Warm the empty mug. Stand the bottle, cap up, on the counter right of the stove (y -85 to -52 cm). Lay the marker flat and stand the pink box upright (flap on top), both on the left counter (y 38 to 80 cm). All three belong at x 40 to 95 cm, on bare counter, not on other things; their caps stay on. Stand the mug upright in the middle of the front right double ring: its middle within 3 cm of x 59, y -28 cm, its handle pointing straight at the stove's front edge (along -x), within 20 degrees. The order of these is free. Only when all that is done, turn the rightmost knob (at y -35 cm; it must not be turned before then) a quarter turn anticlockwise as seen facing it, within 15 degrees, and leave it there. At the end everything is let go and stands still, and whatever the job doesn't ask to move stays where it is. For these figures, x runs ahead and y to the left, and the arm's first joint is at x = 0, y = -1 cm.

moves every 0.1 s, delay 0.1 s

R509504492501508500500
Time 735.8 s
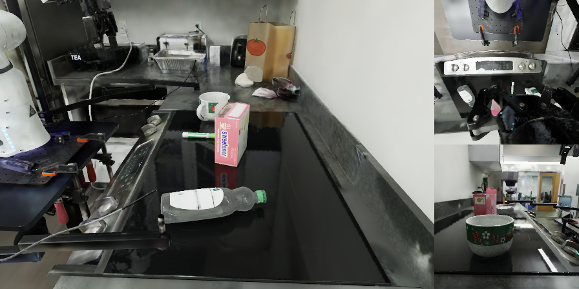C528 R422541460508600503504497600085e299455450

R517508484501516501500
R525513476502523502500
R529515472502527503500
R532515471502528503500
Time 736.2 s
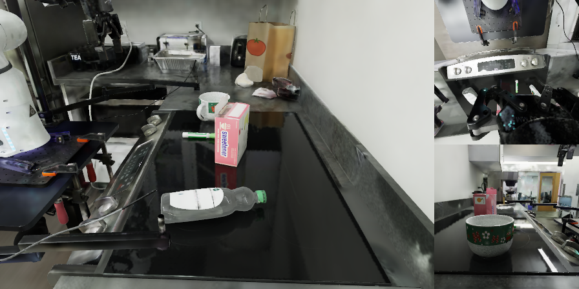C528 R427544455509600503520495598085e303453453

R534513473502529503500
R535512474502529503500
R535512474502529503500
R535512475502529504500
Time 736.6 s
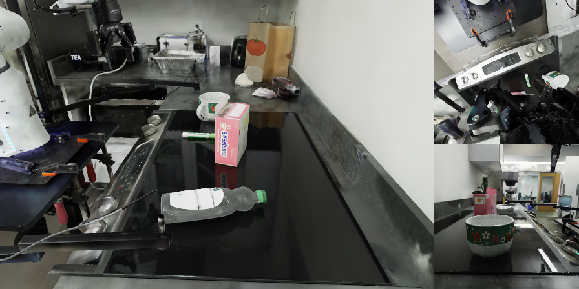C528 R435548446509600502547494588085e315447456

R535513475503528504500
R536513475503528503500
R537513475503529503500
R536513475502529503500
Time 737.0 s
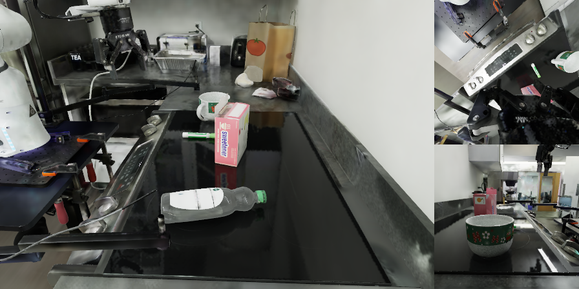C528 R443552438508600502569494572085e328443456

R536513475502529503500
R537513475502529503500
R537514474502529503500
R537514473502529502500
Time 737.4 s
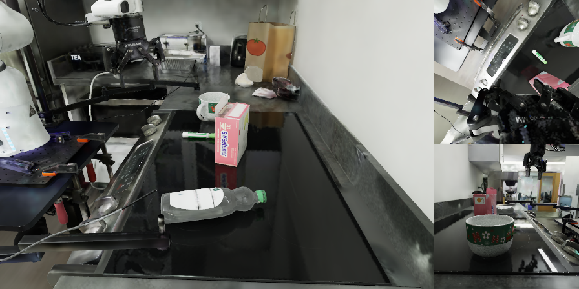C528 R452556431506600502587493550085e341441454

R536514472501528502500
R536515471501528503500
R536514471501528503500
R536514470500528503500
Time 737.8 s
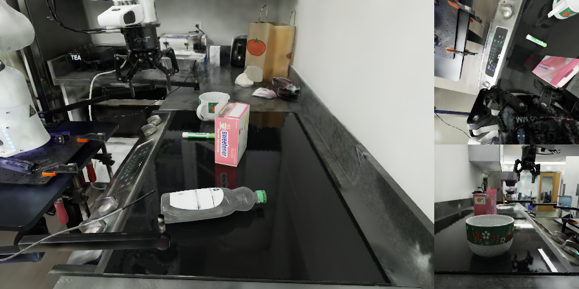C528 R461560423506600503597494523085e353442450

R537515470500528503500
R536515470500528503500
R536515469500528503500
R536515468500528503500
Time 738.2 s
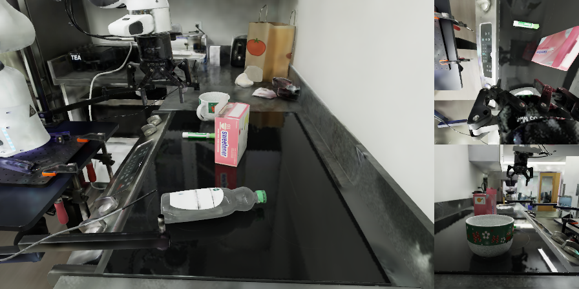C528 R469565416505600502600495496085e365444445

R536515468500528502500
R536515467500529502500
R535515467500529503500
R535515467500529503500
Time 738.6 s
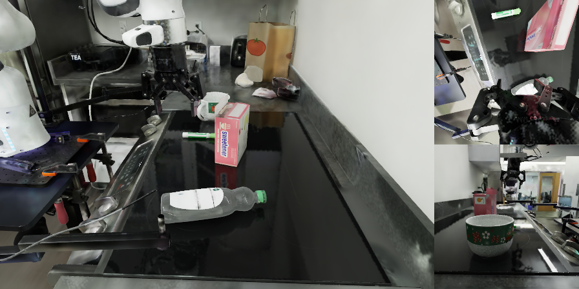C528 R478569408505600502595496468085e375448439

R535515467500528503500
R534515468500528503500
R534514468500528504500
R533514469500528504500
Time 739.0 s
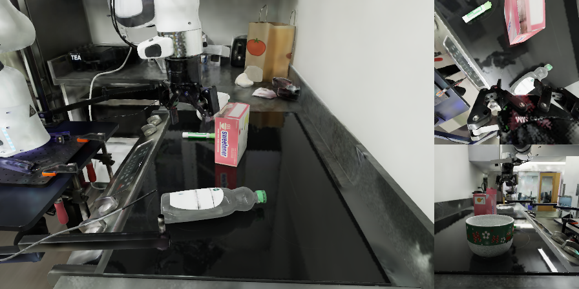C528 R487573399505600502582497443085e384453435

R534514470500528505500
R534514471500528505500
R534514471500528504500
R535514472500528504500
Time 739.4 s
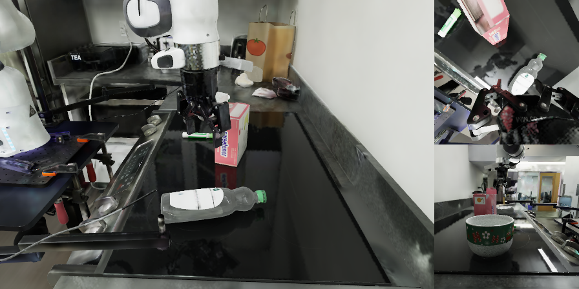C528 R495577391504600501564498423085e393460431

R534514473500528504500
R527510481500521503500
R526509484501519503500
R523507486501518502500
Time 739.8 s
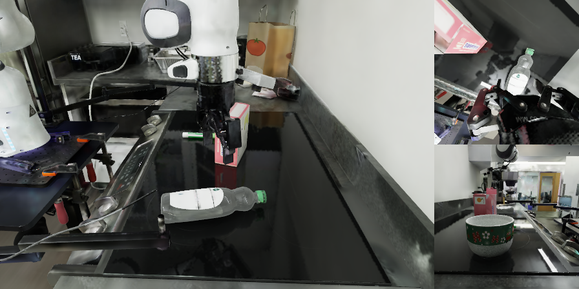C528 R502582384502600499545498411085e400467428

R522505487502517502500
R519504489502514502500
R517504491502512502500
R515503493501511502500
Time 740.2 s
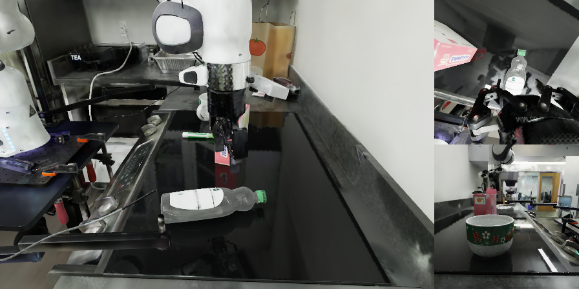C528 R507583380502600499532499405085e405473427

R513503495501510502500
R512502496501509502500
R512502496501509502500
R512501495502509501500
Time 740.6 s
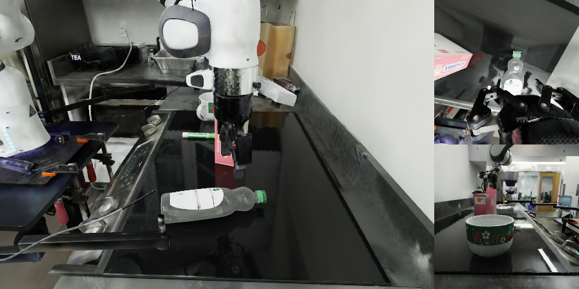C528 R509585378501600499525498403085e407476426

R510501496502508501500
R508500498502506501500
R505499500501504502500
R504498502501503502500
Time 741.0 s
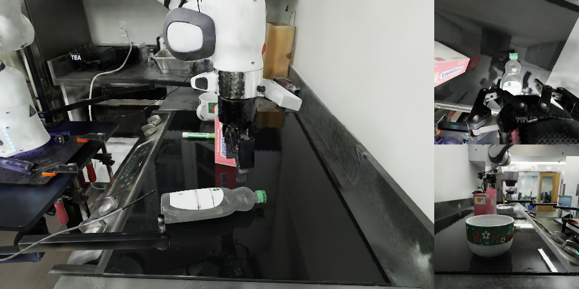C528 R511585376501600499520499402085e409478425

R503498502501502502500
R503498502
R503498501
R502499501
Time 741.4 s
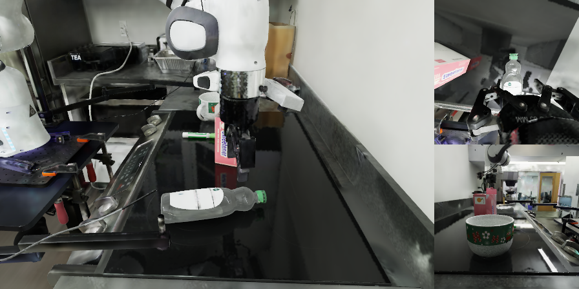C528 R512585377500600499519499402085e409479426

hold
hold
hold
hold
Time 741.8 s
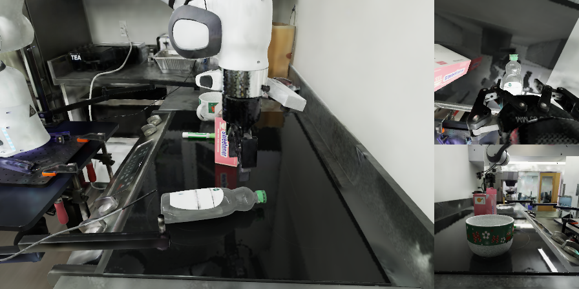C528 R512585377499600500518500402085e410480426

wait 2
R501514500
R502528500
R503542500
R505551499
R507550499
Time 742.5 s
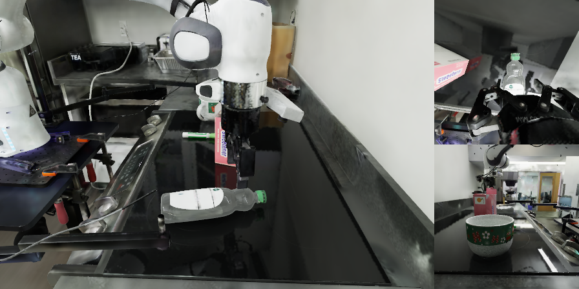C528 R511594377498600500518501402085e412484425

R508543498
R509535498499499497500
R508526497499499497500
R506519497499499497500
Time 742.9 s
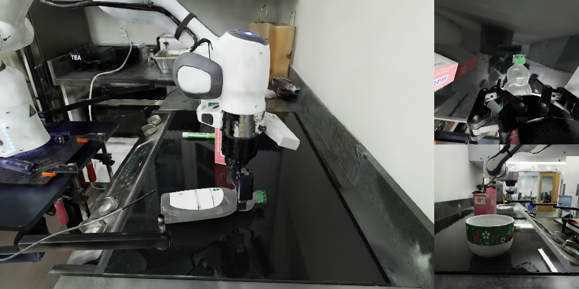C528 R511606377498600500518501402085e415490424

R504511498
R502505498
R502501498
R502500498
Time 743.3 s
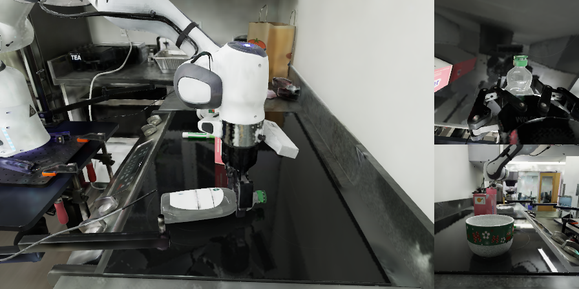C528 R512609377498600500518500402085e415492424

R502500498
R502500498
R502500498500498498460
R502500498500498498460
R501500499500498498460
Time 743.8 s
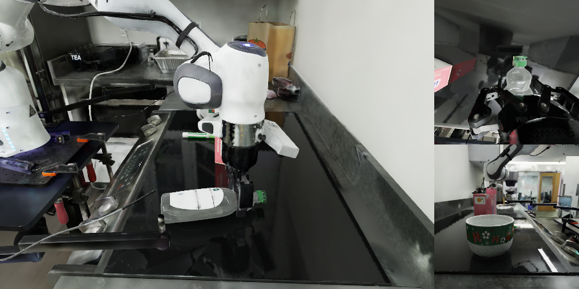C528 R512609377499600500518500402072e415492424

R500501499500498499460
R498501500501499499460
R497501500501499500460
R497491500501500498460
